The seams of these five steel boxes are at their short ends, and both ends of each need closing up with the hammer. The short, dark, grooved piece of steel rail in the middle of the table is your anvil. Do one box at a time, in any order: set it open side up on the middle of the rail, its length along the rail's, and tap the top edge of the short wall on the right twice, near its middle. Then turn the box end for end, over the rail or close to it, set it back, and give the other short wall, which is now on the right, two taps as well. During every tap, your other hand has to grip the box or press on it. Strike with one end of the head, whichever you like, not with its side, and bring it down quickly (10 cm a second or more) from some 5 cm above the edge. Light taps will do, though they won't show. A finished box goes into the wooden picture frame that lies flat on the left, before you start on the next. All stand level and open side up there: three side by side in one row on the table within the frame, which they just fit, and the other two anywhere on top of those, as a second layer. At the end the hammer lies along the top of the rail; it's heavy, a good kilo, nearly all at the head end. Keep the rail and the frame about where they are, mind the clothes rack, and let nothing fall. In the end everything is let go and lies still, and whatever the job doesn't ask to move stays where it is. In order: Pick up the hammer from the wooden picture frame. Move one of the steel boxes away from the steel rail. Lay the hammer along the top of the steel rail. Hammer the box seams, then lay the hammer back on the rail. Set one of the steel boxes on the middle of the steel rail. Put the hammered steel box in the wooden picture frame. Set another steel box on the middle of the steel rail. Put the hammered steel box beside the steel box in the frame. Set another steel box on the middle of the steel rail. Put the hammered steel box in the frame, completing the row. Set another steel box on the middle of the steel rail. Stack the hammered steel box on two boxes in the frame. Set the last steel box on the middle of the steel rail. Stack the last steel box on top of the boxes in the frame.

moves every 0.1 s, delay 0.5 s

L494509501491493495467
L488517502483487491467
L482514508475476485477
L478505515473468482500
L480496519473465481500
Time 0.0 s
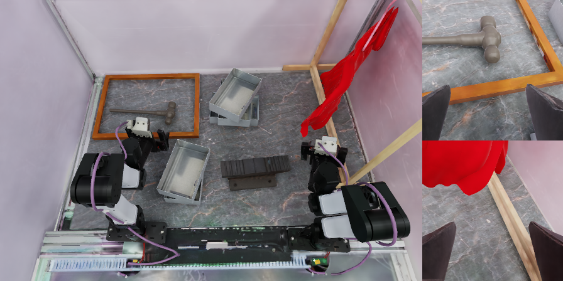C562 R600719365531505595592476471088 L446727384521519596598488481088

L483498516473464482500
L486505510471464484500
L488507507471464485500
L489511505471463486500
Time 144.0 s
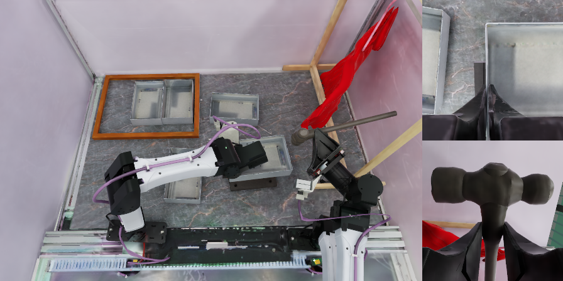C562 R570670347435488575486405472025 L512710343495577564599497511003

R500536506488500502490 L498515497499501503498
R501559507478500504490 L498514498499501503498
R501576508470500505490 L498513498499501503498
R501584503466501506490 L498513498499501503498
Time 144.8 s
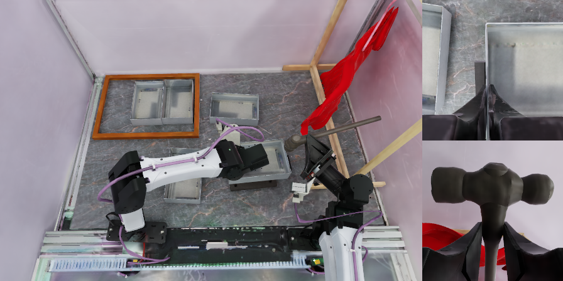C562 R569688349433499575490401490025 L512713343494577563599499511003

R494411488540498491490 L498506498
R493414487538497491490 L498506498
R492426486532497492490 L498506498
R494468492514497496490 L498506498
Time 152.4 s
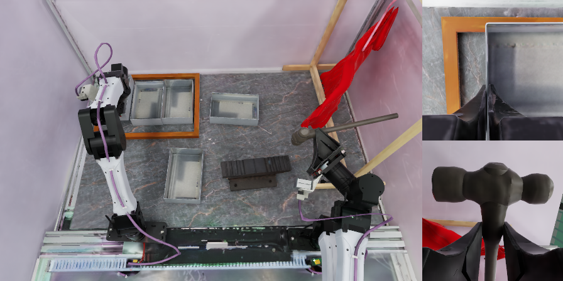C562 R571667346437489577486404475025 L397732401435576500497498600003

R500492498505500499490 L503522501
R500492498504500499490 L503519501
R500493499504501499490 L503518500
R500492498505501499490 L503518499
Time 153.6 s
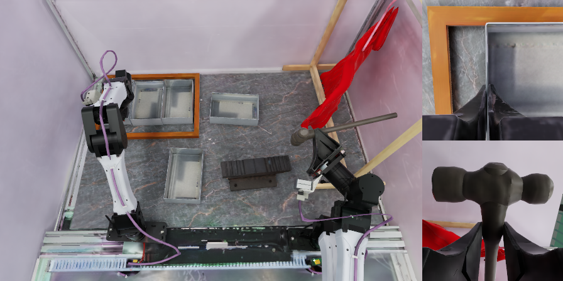C562 R571667346436489576486404475025 L397741401435576499497499600003

R500493499504501499490 L503501499
R501493499504501499490 L503501499
R500493499504501499490 L502501499
R500493499504500499490 L502501499
R499493498504500499490 L502501499
R499493498504500499490 L502501499
R498493497504499498490 L502501499
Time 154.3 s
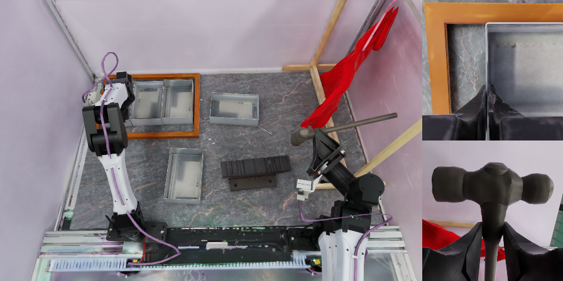C562 R571667346437489577486404475025 L397741401435576499497499600003

R499493498504500498490 L502501499
R499493498504499498490 L502501499
R498493498504499498490 L502501499
R499493498504499499490 L502501499
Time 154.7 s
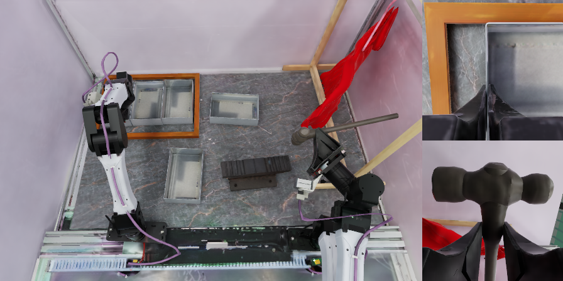C562 R572667346438489577485404475025 L397741401435576499497499600003

R498493497504499498490 L502501499
R498492497504499498490 L502501499
R498493497504499499490 L502501499500500499540
R498493497504499499490 L502501499500500499540
R498493497504499499490 L501501499500500500540
R498493498504499499490 L496498497499499502515
R498494498504499499490 L493497497499499503511
R499493498504499499490 L493497497499499503505
R499493498504500499490 L494497498499499503500
R499493498504500499490 L494497498499499503500
R500492498504500499490 L495497498499499503500
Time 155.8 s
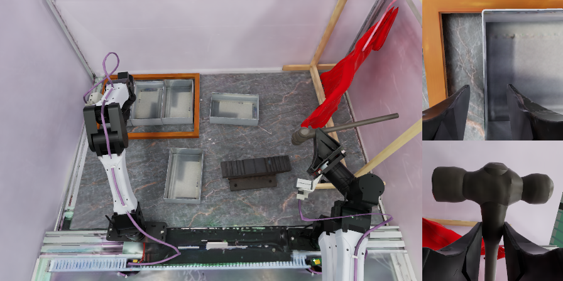C562 R572667346437489577485404474025 L399743401438578500498498600050

R500493499504500499490 L496489497497502502500
R500493499504500499490 L498481497496504501500
R500492498504501499490 L508459505502513500500
R500492498505501499490 L517436514508522500500
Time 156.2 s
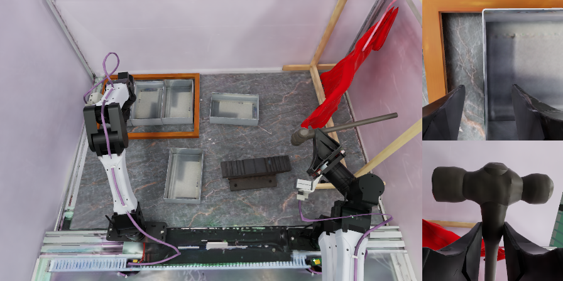C562 R571667346437489576485404474025 L399742401438578500497498600054

R500492498504501499490 L538435496509533500500
R501493499504501499490 L556443476509541499500
R501493499504501499490 L570465459506547499500
R501493499504501499490 L573479458505549498500
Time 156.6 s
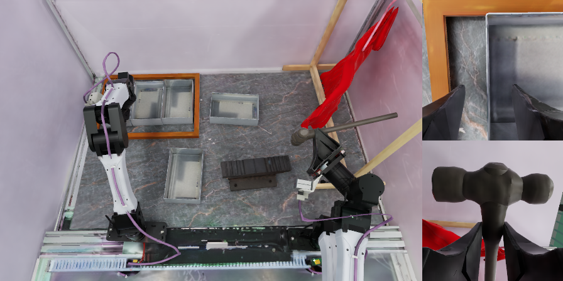C562 R571667346436489576485404474025 L399739400436577500501501600054

R500493499504500499490 L568489463506549498500
R500493499504500499490 L566492465507549498500
R500493499504500499490 L564493465509549498500
R500492498504500499490 L564492465510549498500
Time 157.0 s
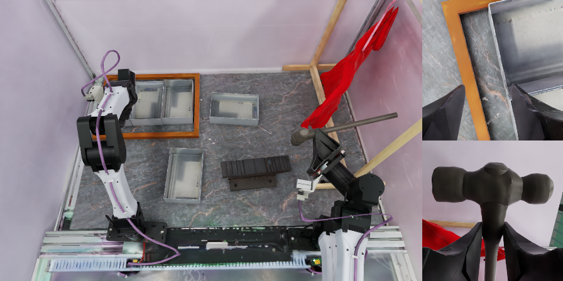C562 R571667346436489576485404474025 L413723387440576525535497594054

R500492498504500499490 L562493465511548498500
R500492498504500499490 L561494465511548498500
R500492498504500499490 L559496466513547498500
R500492498504500499490 L558497467514546498500
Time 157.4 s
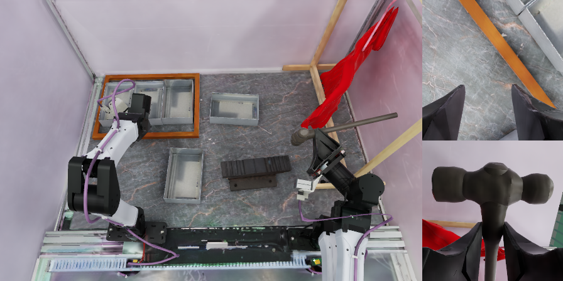C562 R571667346436489576485404474025 L432722370458575551572493569054

R500492498504500499490 L551500474514539497500
R500492498504500499490 L544502480513532496500
R499492498504500499490 L531511489509522496500
R498492497505500499490 L522518493505515497500
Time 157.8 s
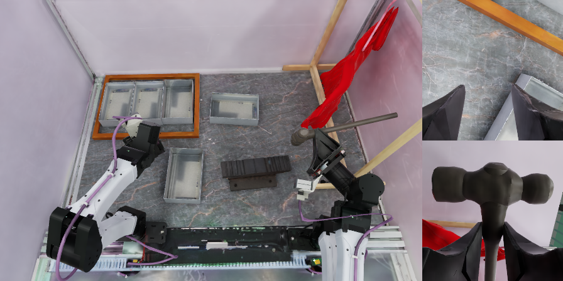C562 R571667346436489576485404474025 L446721357482569570593488535054

R498492497504500499490 L514519496501510499500
R499492498504500499490 L511515497499508499500
R500493499504500499490 L512505501501507498500
R500493499504500499490 L512500503502506497500
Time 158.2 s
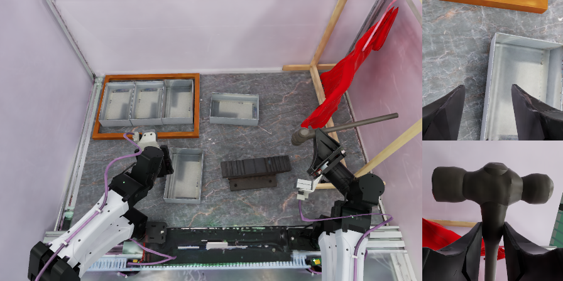C562 R572667346437489577485404474025 L457723347508560580599484502054

R499492498504500499490 L513498504502506497500
R498492497504500499490 L513497504502506497500
R499492498504500499490 L513497504502506497500
R500493499504500499490 L512497504502506497500
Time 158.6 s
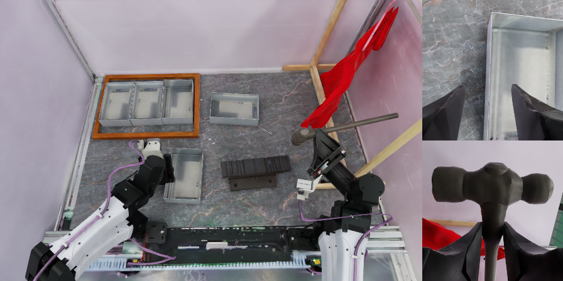C562 R572667346437489577485404474025 L457729345509562578599486500054

R500493499504500499490 L511498503501505498500
R500492498504500499490 L508499502501504498500
R499492497505500499490 L505499501
R500492498504500499490 L502499500
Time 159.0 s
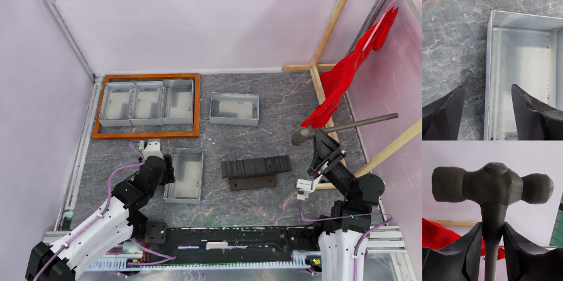C562 R571667346437489577485404474025 L457729346510561579599485499054

R499493498504500499490
R500493499504500499490
R499492498504500499490
R500493498504500499490
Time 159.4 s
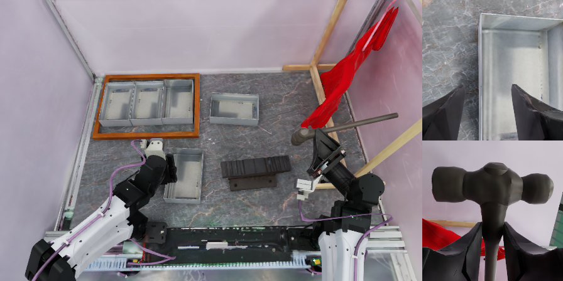C562 R571667346437489577485404474025 L460729346514560578598483495054

R499492498504500499490
R500492498504500499490 L498501500
R499493498504500499490 L498501500
R500492498504500499490
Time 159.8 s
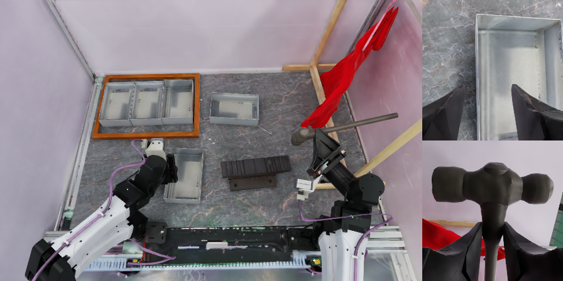C562 R571667346437489577485404474025 L460728346515560579598483494054

R499492498504500499490
R500493499504500499490
R499492498504500499490
R500492498504500499490 L496513494493500505500
R499492498504500499490 L494526489488500510500
R500492498504500499490 L493535488483500513500
R499492498504500499490 L492537490482500514500
R500492498504500499490 L494526495487499511500
R499492498504500499490 L497513500492499507500
R500492498504500499490 L501500505498499503500
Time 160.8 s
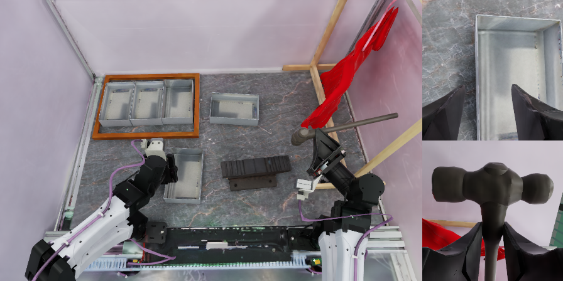C562 R571667346437489577485404474025 L460730346514562577599485495054

R499492498505500499490 L503492509
R500492498504500499490 L505489510504499499500
R499492498505500499490 L504489510504499498500
R500492498505500499490 L504489510504499498500
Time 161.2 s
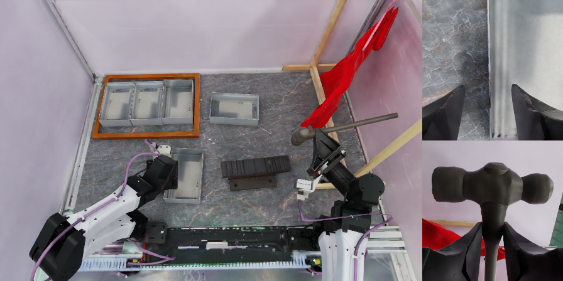C562 R571667346437489577486404475025 L457744340503579561600499495054

R499492498505500499490 L504489510504499498500
R500492498505500499490 L505490509504500499500
R499492498505500498490 L503493506503500499500
R500492498505500498490 L500496503
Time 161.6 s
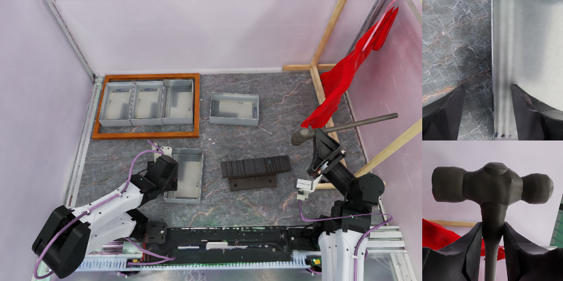C562 R571667346437489577486404475025 L457744340503580560600500495054

R499492498505500498490 L498499501
R499492497505500498490
R499492497505500498490
R499492498505500498490
R499493499504500498490 L500500499500500501460
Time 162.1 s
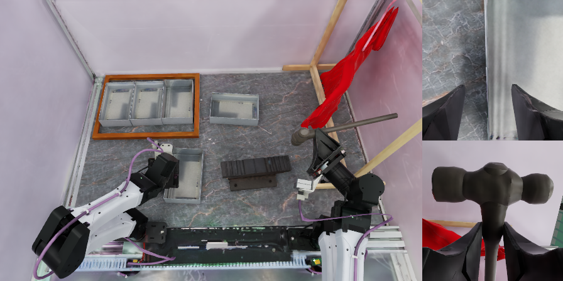C562 R571668346437489577486404475025 L458742343504578563600498495054

R499493498505500498490 L501500499500500500460
R500492498505500498490 L501501499499500500460
R500492498505500498490 L500501499499500500484
R499492498504500499490 L501501499499500500490
R499492497505500498490
R499491497505500499490 L498491495496500502500
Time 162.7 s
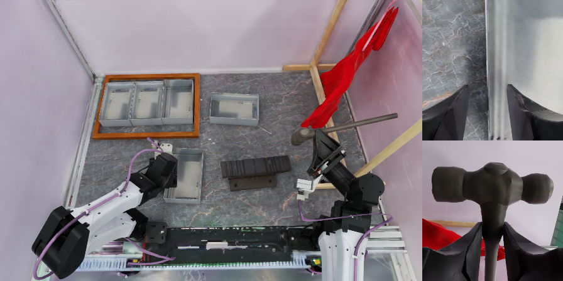C562 R571667346437489577486404475025 L458742343503577563600499496016

R500493498504500499490 L497481491493501504500
R499493499504500499490 L508455495492507502498
R499493498504500499490 L521433501493513498498
R499492498504500499490 L543416515500522489498
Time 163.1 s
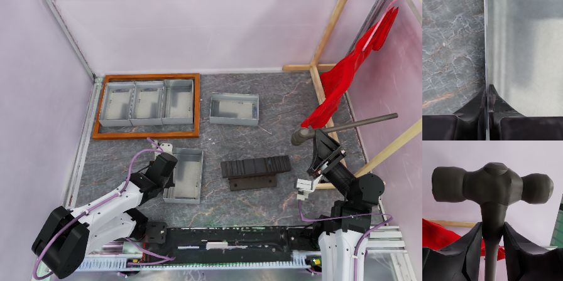C562 R571667346437489577486404475025 L458742343504577563600499496003

R500492498504500499490 L558412523504528482498
R500493499504500499490 L566425522505535482498
R500492498504500499490 L570434519506540484498
R499492498504500499490 L573450513506544489498
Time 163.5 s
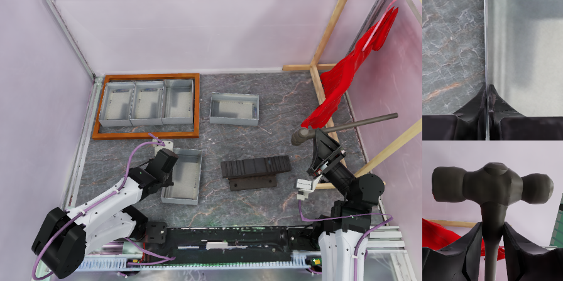C562 R571667346437489577485404475025 L460728344504581559599502490003

R499491497505500499490 L577460507507548493498
R499492498504500499490 L578472502507550497498
R500492498504500499490 L580479497506551498498
R500493499504500499490 L577484497506551499498
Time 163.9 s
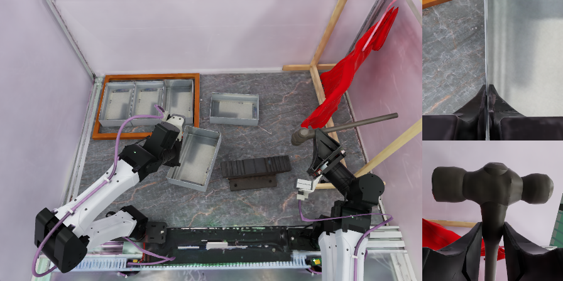C562 R571668346437489577485404475025 L475706351528576559594492466003

R500492498504500499490 L574487498506550498498
R499492498504500499490 L580489501508548496498
R499492497505500499490 L586491504509546494498
R499492498504500499490 L584493508509537492498
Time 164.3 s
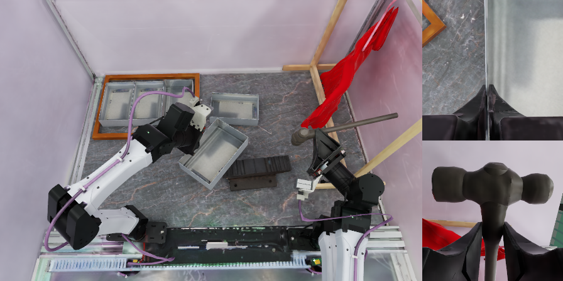C562 R571668346437489577485404475025 L497700355551576541567495426003

R500492498504500499490 L579494512508529489498
R500492499504500499490 L552500506505518490498
R500492498504500499490 L533504502502511490498
R499492498504500499490 L516502494499507492498
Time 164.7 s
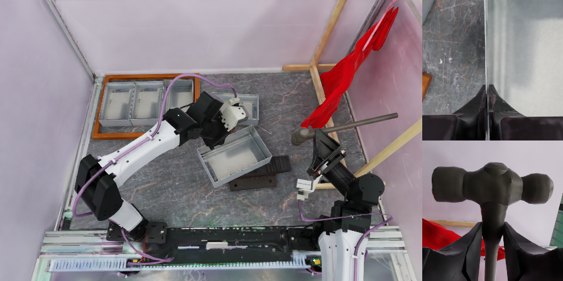C562 R571668346437489577485404475025 L515701358559577523535501406003

R499491497505500499490 L510503490497506493498
R499492498504500499490 L508502488496506494498
R500492498504500499490 L509499489496506494498
R500492498504500499490 L511495490497505493498
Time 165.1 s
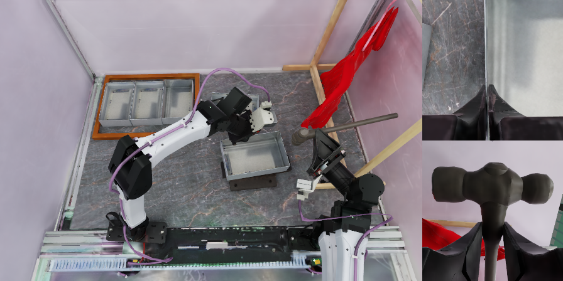C562 R571668346437489577485404475025 L531706362563577515516506402003

R500492498504500499490 L511494491497505492498
R499492498504500499490 L511494491497505492498
R499492498504500499490 L511494491497505492498
R499492498504500499490 L510493491497504493498
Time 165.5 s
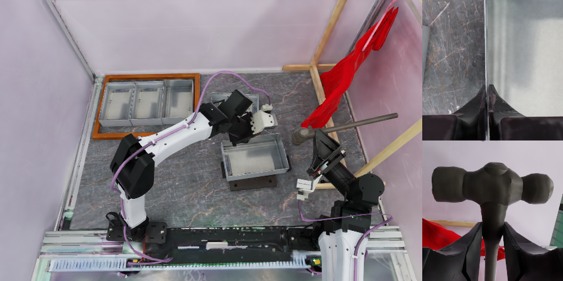C562 R571668346437489577485404475025 L531709362562577514515506401003

R500492498504500499490 L508492493498504494498
R500492498504500499490 L506492495498502496498
R499492498504500499490 L503494496499501497498
R499492498504500499490 L501495497
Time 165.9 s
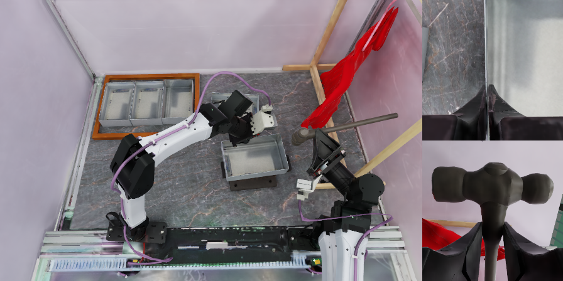C562 R571668346437489577485404475025 L531709361563576513514505401003

R499492498504500499490 L500496498
R500492498504500499490 L499496499
R500492498504500499490 L499496499
R499492498504500499490 L499496500
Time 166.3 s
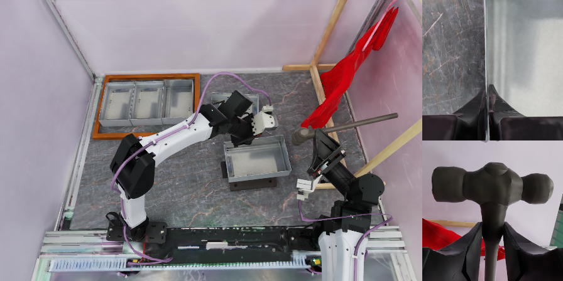C562 R571668346437489577485404475025 L533708360567574510511503401003

R499492498504500499490 L499496500
R499492498504500499490 L499496500
R500492498504500499490 L499497500
R500492498504500499490
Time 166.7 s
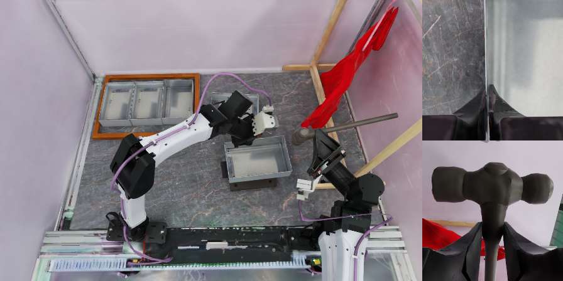C562 R571668346437489577485404475025 L534708359567573509511502401003

R499492498504500499490
R499492498504500499490 L499502501
R499492498504500499490 L499502501
R500492498504500499490 L499502501
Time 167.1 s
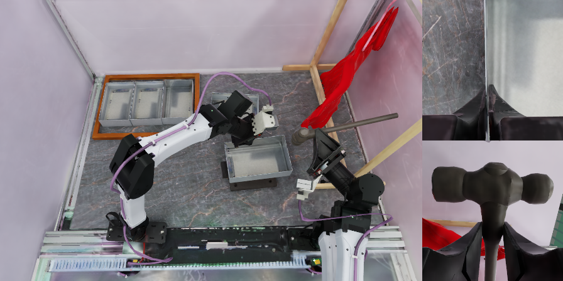C562 R572668346437489577485404475025 L534707359568573510511502401003

R500492498504500499490 L499502501
R499492498504500499490
R497497498505499499490 L499512501497500504498
R495503499506498498490 L499522500494500507498
R494510500507497498490 L499528500494500508498
R493517500508496498490 L500534501494500508498
R494517500507497498490 L500532502495500507498
R495511498508497498490 L500528502496500505498
R496500496508498498490 L500523501497500504498
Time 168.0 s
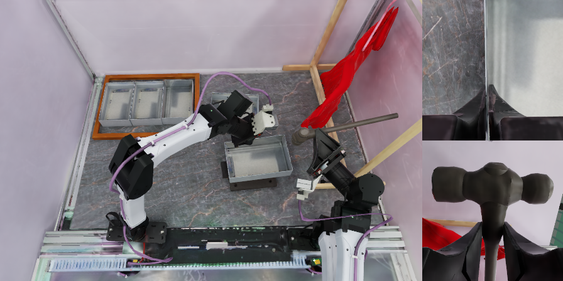C562 R571668346436488576486405474025 L533708359567574509511502401003

R497492496509499498490 L500521501498500503498
R498512500499499500490 L500521501498500503498
R499535505489499502490 L500520501498500503498
R501559507479499504490 L501517502498500503498
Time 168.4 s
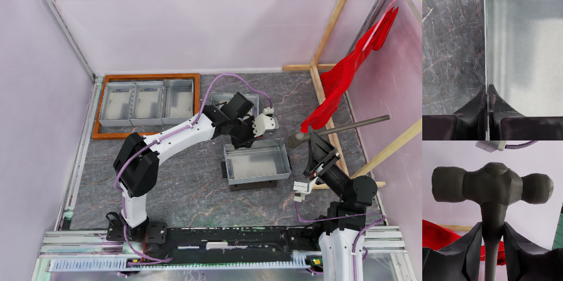C562 R570675347434489575487404474025 L533712359565576507511499401003

R501577509470500505490 L501516503498500503498
R500586505465500506490 L501515502498500503498
R499588500464499506490 L501514502498500503498
R498526497491498501490 L500513502
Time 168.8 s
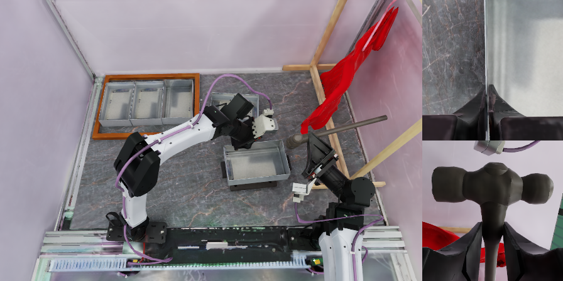C562 R569677347434489574487404474025 L533714359564577506511499401003

R495471496515497496490 L500513502
R493440490528496493490 L500512501
R492413485539496491490 L500512501
R492416484538496491490 L500512501
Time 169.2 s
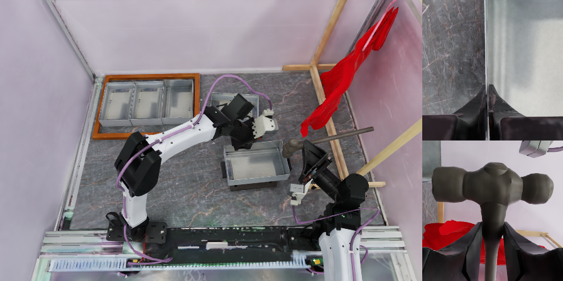C562 R570694349436504577492400498026 L533714359564577506511498401003

R491429484531495492490 L499512501
R492470490513495496490 L499512501
R494513498495495499490 L500512501
R496546503481496503490 L499512501
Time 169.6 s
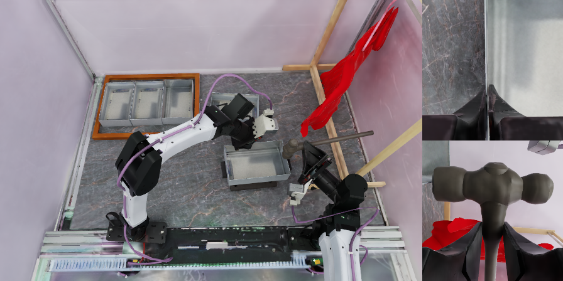C562 R571687349437496577489402486025 L533714359564577505511498401003

R497568506472497505490 L499512501
R497582502467497506490 L499512501
R497591499463497506490 L499512501
R497529497490498501490 L499512501
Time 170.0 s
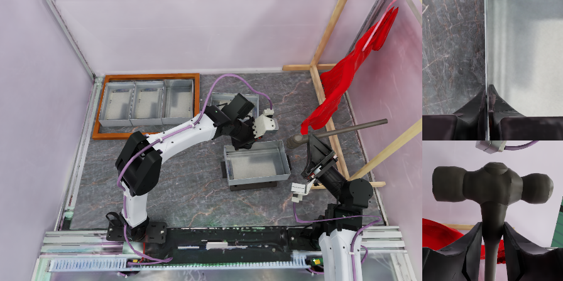C562 R570677347435487575487405472025 L534714359564577505511498401003

R495467496515497496490 L499513501
R497443493521498494490 L498498505500495503498
R500424491524499494490 L497484508500491503498
R500413487526500493490 L488469511501474501498
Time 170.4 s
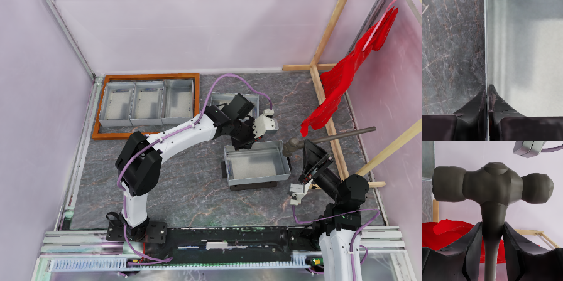C562 R570694349436503577492400497026 L534714359564577505511498401003

R500412484526500493490 L479454511503458499498
R497432484521499493490 L462458499502447500498
R496451486516498494490 L448463488501442502498
R495470489511497496490 L445468480502441500498
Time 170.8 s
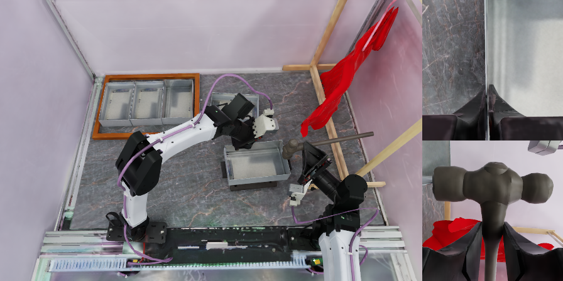C562 R571687349438500578490401492025 L534714360563577507515497401003

R495480492508497496490 L448474479503440499498
R495482492508497497490 L454480479504440498498
R494482493508497497490 L458483480505439497498
R494483493508497497490 L464485481507441495498
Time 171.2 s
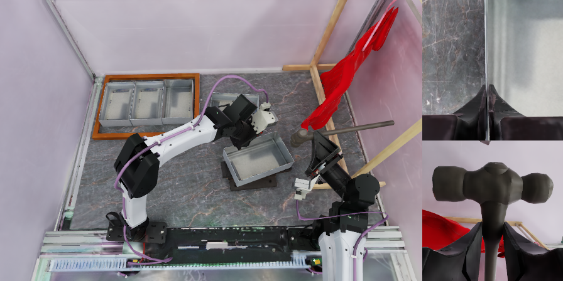C562 R573671347440490579486403478025 L528711359552581527549499413003

R495483493507497497490 L468485482509443493498
R495483493508497497490 L471488485510450493498
R495483493507497497490 L473491489510455493498
R497483495507498497490 L479495494509464495498
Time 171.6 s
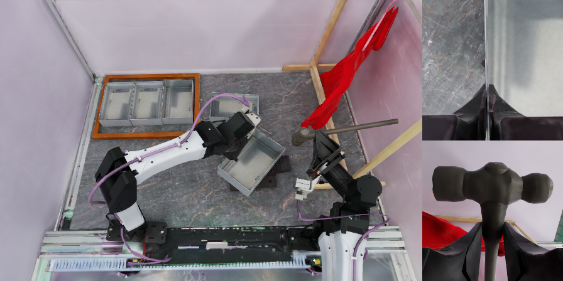C562 R573670347440490579486404477025 L518709350530583548584500446003

R498484496507499498490 L484500497507471497498
R500487497506500498490 L489505501506481502498
R501490498506501498490 L491505505506488504498
R501492498505501499490 L490502508506493506498
